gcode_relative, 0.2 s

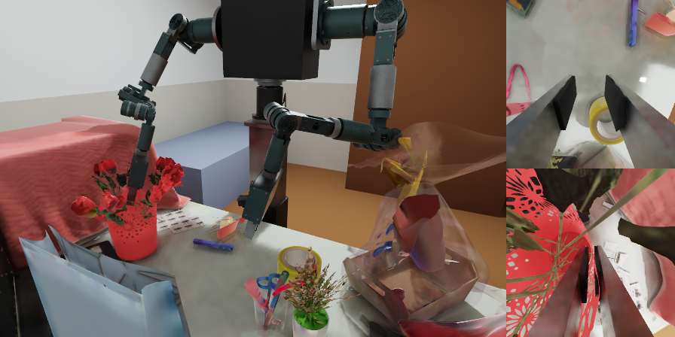R 529 -246 142, 29 -17 -94, -64 -77 -6, 5. L 518 200 169, 6 -27 -96, -97 -26 1, 30. Base. Head 0 58. Camera 1078 535 569, -81 -48 -34, -51 86 0

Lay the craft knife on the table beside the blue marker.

T1 G91 G1 X0.3 Y0.3 Z-0.2 A0.0 B0.0 C0.0 S0.0
T2 G91 G1 X28.8 Y35.2 Z19.2 A9.7 B2.7 C-0.5 S30.6
